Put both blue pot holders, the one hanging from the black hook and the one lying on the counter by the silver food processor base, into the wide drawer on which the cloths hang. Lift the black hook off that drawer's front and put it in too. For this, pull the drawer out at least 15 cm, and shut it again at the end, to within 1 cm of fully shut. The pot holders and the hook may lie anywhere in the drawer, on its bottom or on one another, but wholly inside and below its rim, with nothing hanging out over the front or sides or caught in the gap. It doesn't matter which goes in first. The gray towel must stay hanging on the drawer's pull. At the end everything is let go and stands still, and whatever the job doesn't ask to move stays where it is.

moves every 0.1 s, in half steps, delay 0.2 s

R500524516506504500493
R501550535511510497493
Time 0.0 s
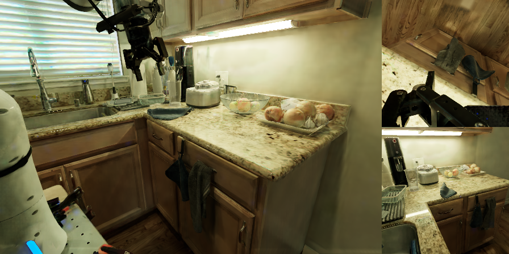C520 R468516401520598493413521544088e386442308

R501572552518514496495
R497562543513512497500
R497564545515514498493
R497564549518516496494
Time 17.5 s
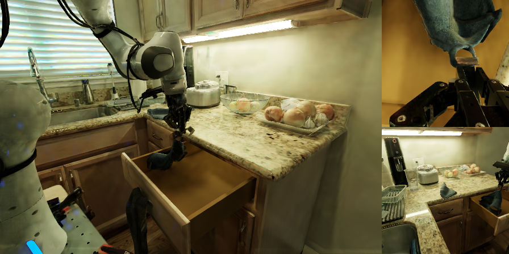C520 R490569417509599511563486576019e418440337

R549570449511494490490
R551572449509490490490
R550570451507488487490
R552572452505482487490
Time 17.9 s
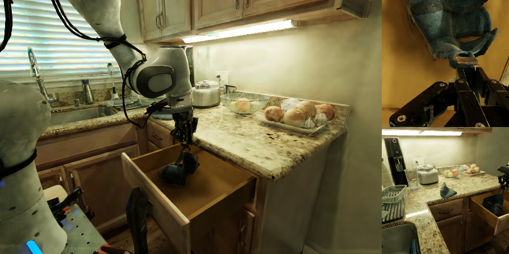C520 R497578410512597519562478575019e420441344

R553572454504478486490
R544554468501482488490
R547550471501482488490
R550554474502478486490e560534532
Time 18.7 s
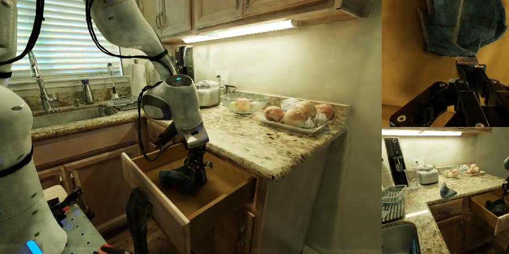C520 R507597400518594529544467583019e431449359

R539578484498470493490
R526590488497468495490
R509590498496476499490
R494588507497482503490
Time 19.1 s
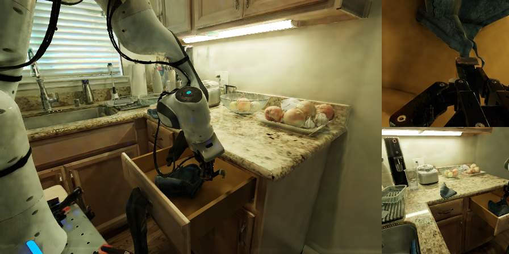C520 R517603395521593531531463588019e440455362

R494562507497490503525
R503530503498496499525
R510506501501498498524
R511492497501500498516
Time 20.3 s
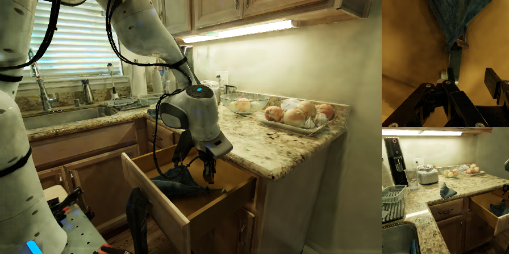C520 R517599394515595527523470593044e438452359

R453420473491504512500
R453404473490506514500
R457420476493506513500
R451396473490506514500
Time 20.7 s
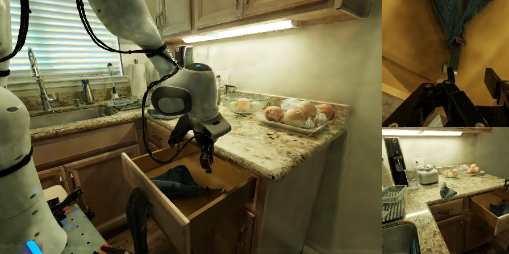C520 R514589391511597520524478595044e430446351

R456422478493506511500
R463446482498506508500
R470472488501504504500
R474492487
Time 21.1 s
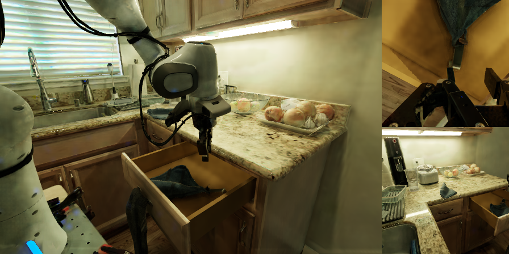C520 R511576389507599515526484595044e424441340

R478500490
R480500491
R485496494
R489494495
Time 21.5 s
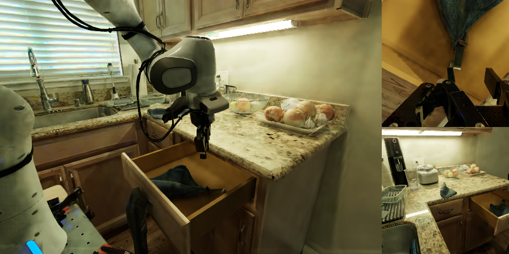C520 R509575388507599515526484595044e422440337

R494492498
R498494499
hold
hold
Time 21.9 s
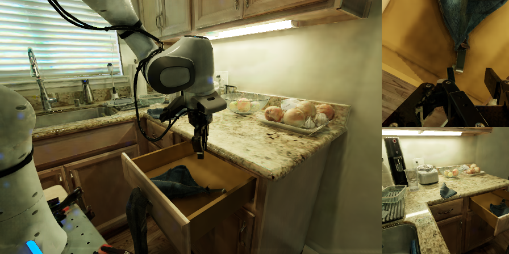C520 R508574388506599515527484595044e421440335

hold
R502504501
R502504501
R502504501
R502504499
R502504499
R502504499
R504502499
R504502501
R504502501
R504502501
R504500501
R504498501
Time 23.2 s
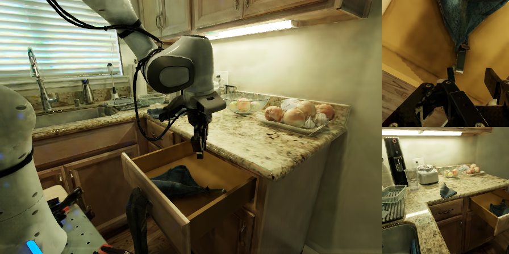C520 R507574388505599515527484595044e421440335

R506498502
R506498502
R495486528
R486476554501496498500
R476468576502494499500
R475472564
R471468565502496501507
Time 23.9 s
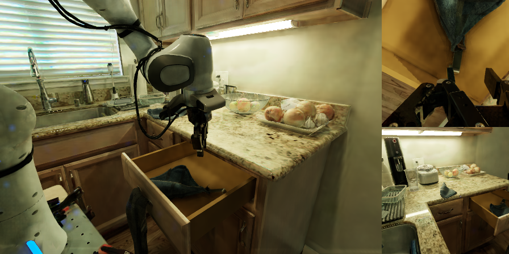C520 R507573391506599515526484595044e421440335

R471464565501496502507
R466458574501494502505
R471464556
R470464558501496502500
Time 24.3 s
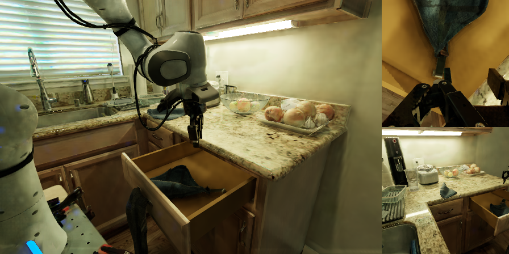C520 R504569402507598516523483596051e420440337

R469462562500496500500
R465458571500494500500
R471464556
R470464558501496502506
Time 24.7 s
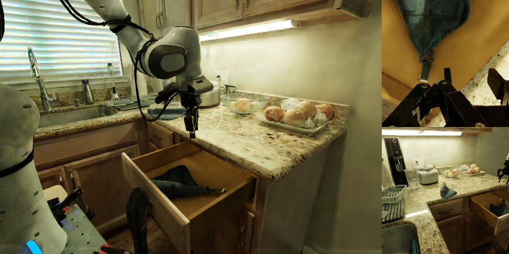C520 R501565413507598517520482596051e419440338

R470464560501496502506
R467462572499494502505
R473470557
R474474561500496500500
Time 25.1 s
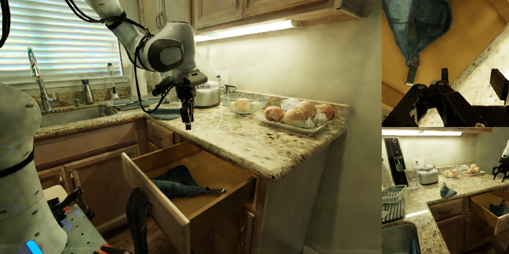C520 R497560423507598518517481597057e418440339

R477478564498496499500
R472480575498494499500
R478486558
R479488563498496501505
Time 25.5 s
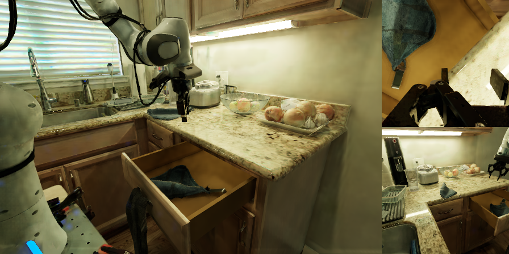C520 R493556433507598520514479597057e417440341

R478490569498496501505
R475488580498496499500
R470490591500494500500
R469494595500494500500
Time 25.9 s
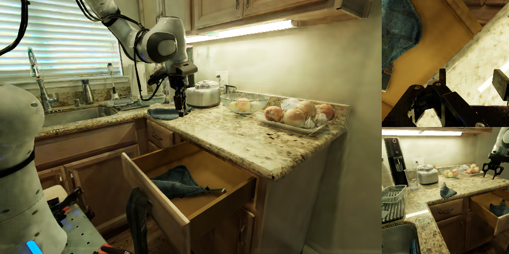C520 R489553444508598521510478597062e417441346

R469496595498494501500
R478500569
R480502569499496502500
R478504575
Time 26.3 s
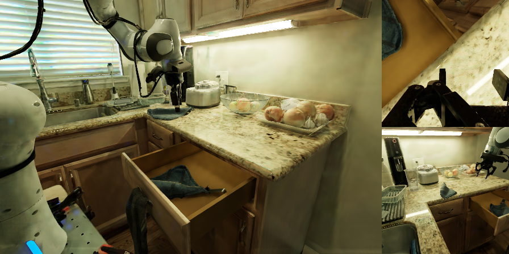C520 R484552456508597522506478597062e418443351

R473504586499496502500
R476504568
R474506574499496502500
R475506578499496502500
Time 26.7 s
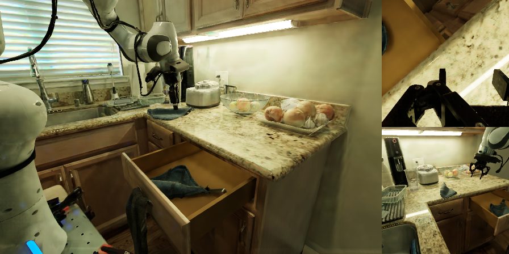C520 R481552467509597522503478597062e418445358

R470506589501494502500
R477504571
R476506574499496504505
R475506578499496504505
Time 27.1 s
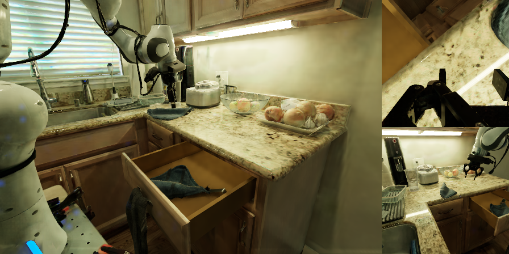C520 R477553479509597523499477597062e419449365

R470504591501496502500
R475504572
R474506576501498504500
R475506580499496504500
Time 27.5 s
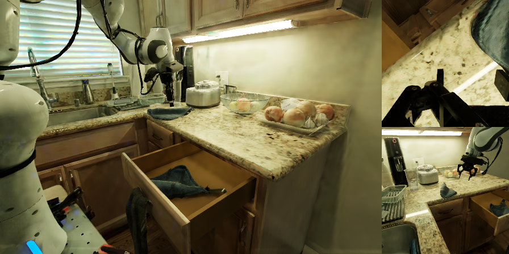C520 R474553488509597524496476597067e419452371

R472506592499496504500
R476504574
R475506578501496502500
R474506582501496502500
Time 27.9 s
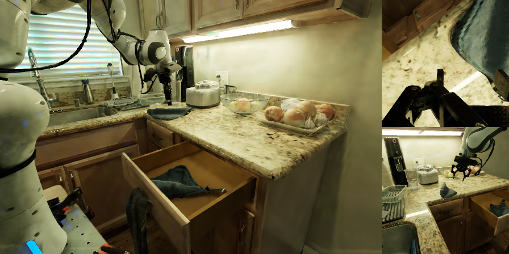C520 R470554499509597525494476597067e419457378

R473506588501494502500
R476504574
R480506569
R482504561499498502500
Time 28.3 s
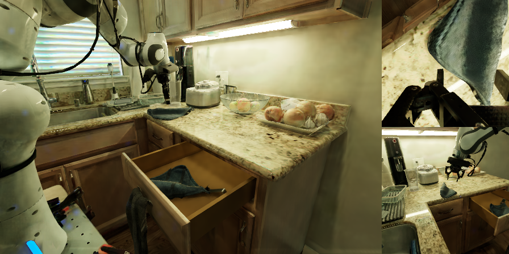C520 R467555509509596526490475596067e419463384

R483502556
R485502550
R487500542499498504500
R489500534
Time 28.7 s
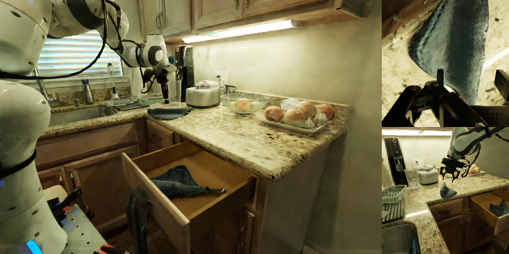C520 R464556517509596526489475596067e419469389

R490500530
R491500527
R489500526501500504500
R489500526
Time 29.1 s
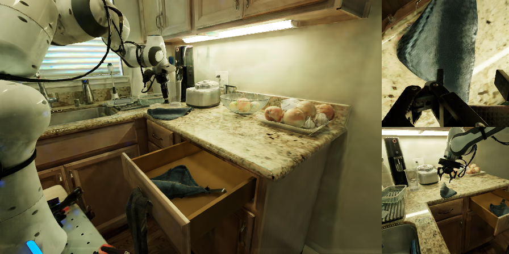C520 R463556522509596526487475596067e419473393

R491500520
R493498513
R492498508
R493498504
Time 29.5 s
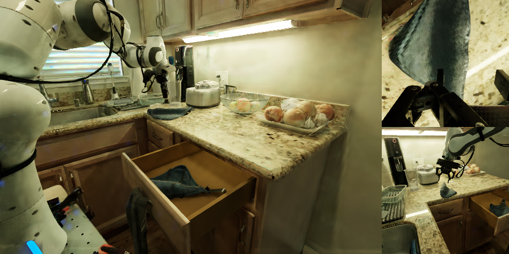C520 R463556525509596526487475596067e420476394

R493498502
R493498502
R495498503
hold
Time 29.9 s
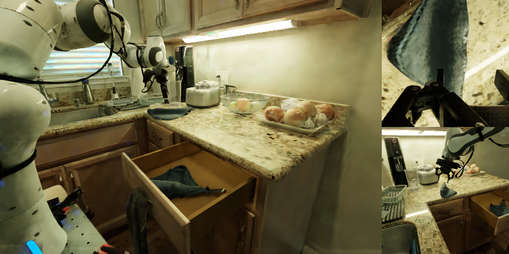C520 R462556525508596526487475596067e420477395

hold
hold
hold
hold
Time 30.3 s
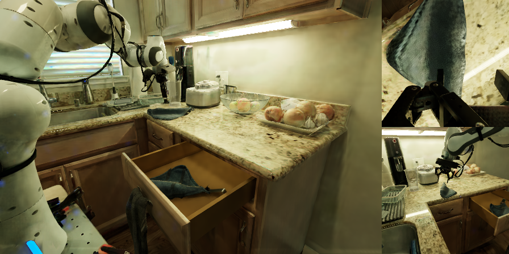C520 R461556525507596526488475596067e420477395

hold
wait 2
R501524504
R504550507
R509574513
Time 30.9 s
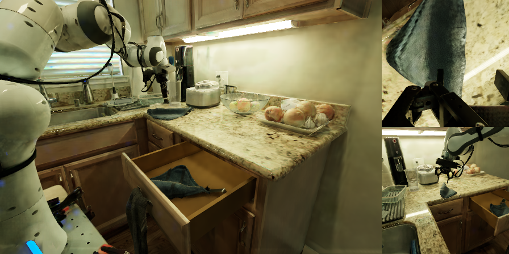C520 R462556525507596526488475596067e420478395

R513586520
R514578524
R512568526505498495500
R510552525505498495500
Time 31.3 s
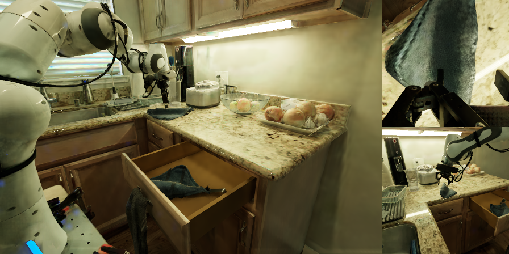C520 R462566525506597524489477597067e421481397

R508542525505498495500
R505524520505498497500
R506518516
R505518512503498497460
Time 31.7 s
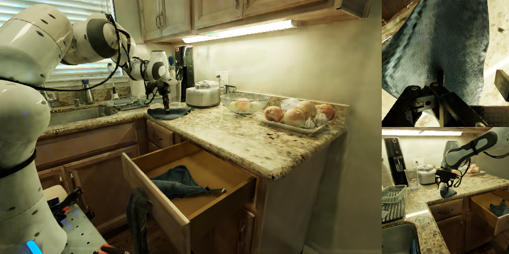C520 R463573527507597525489476597067e421487400

R504518509503498497460
R504518507503498497460
R504518507503498497460
R502516507503498497460
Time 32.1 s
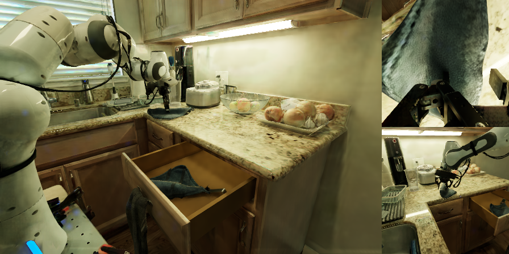C520 R463574528507597525489476596047e422488400

R502514507503498497460
R504514507503498497460
R502514507
R502514507
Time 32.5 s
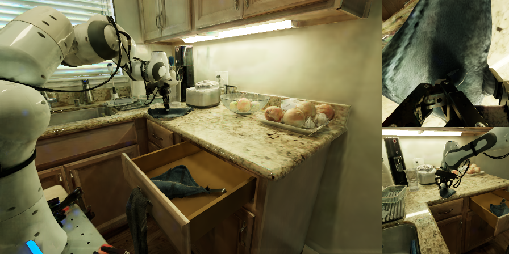C520 R463574528507597525489476596047e422488400

R502514507
R502514507
R501496504
R498478501
R493450494
R490426483
R486400467501498498460
R482388450499498498460
R478382434496498499469
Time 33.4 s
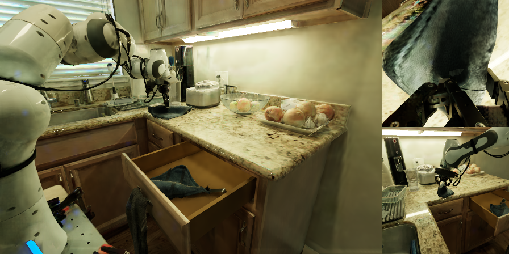C520 R463569529507596527489474596036e421485399

R479380424496498499472
R483414431494498498472
R486448443494498498472
R492480452494498498490
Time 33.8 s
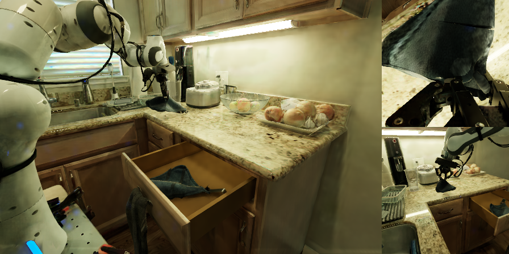C520 R461553526507596529488472595028e419477395

R498496462495498497490e498468477
R498500468
R499494473
R498490477
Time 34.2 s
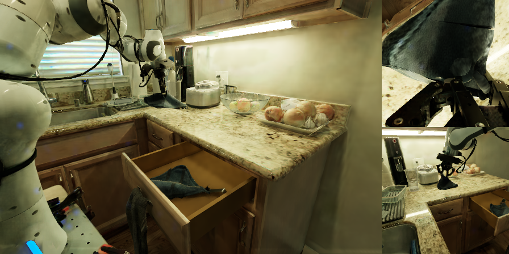C520 R460549523507596527488474596028e418472392

R498494483
R499502487
R501508496
R502510501
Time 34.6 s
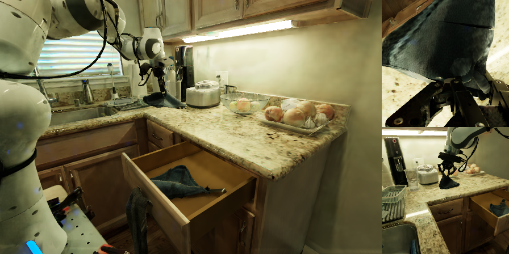C520 R460547520508596526487475596028e418469390

R503506505
R503502505
R502500507
R502500507
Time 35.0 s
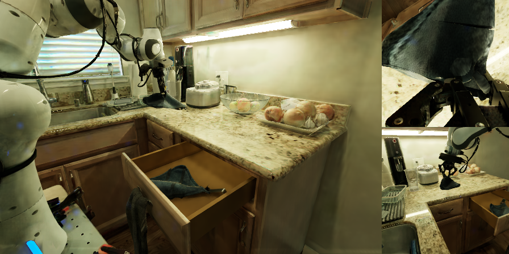C520 R459548519508596526487475596028e418468389

R502500507
R502500507
R502500507
R502500507
R503500505
R503500505
R501502504
R501502502
hold
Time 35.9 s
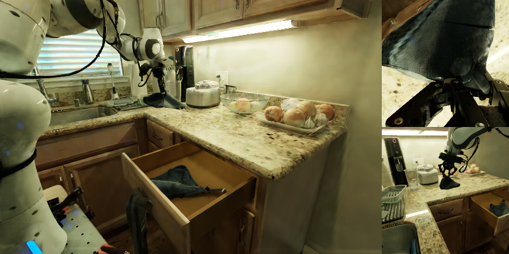C520 R460548520508596527487475596028e418468389

hold
hold
R506498469498502501490
R514496440
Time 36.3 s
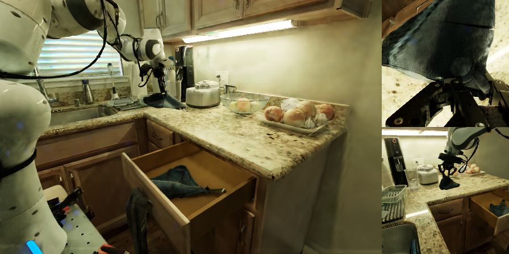C520 R460548520508596527487475596028e418468389

R519494412496504501490
R515490413
R512486400496502501490
R510484391
R513486379496500499490
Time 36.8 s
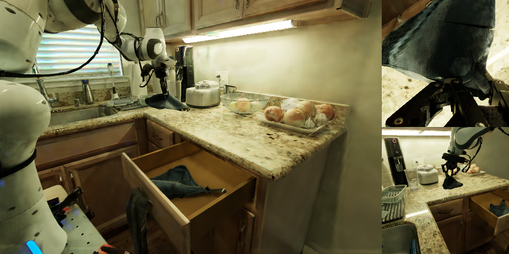C520 R464548513508597525490476597028e419465386

R509490395
R508492390496498499490
R509492389
R513494379496498501490
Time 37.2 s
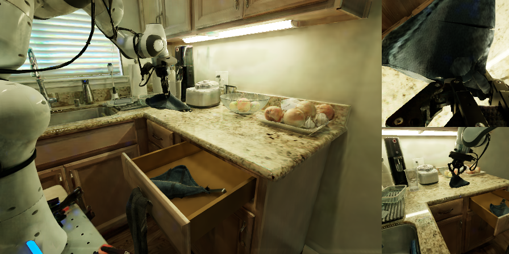C520 R467547501509597522493479597028e418457378

R509494397
R509494395
R508494390498498499490
R513496381
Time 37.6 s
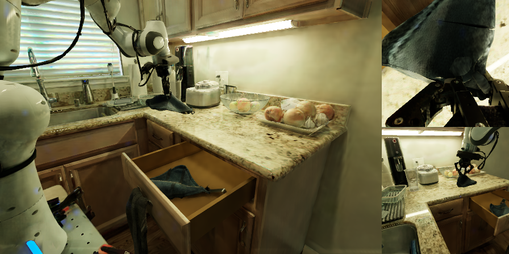C520 R470546490509598519494481598028e417452371

R506496398498498499490
R507496396498498501490
R508498392498498501490
R510500383498498501490
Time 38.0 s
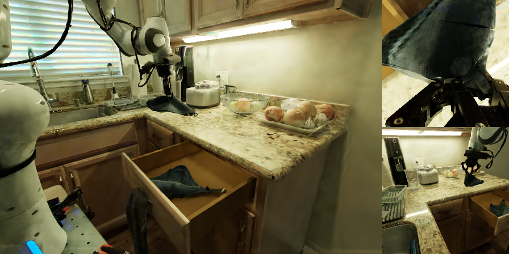C520 R473546478510598517496483598028e417448364

R506500400
R506500398498498501490
R505502396
R507504386498500501490
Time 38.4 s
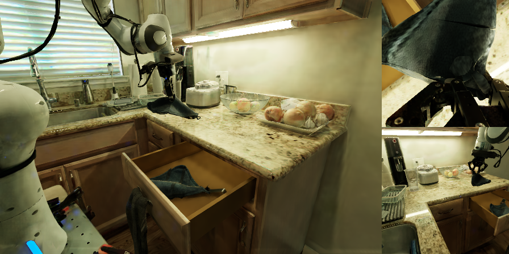C520 R477545466510598514498486599027e417444356

R503504403
R504502400499498502490
R502502397499498502490
R507504388498498501490
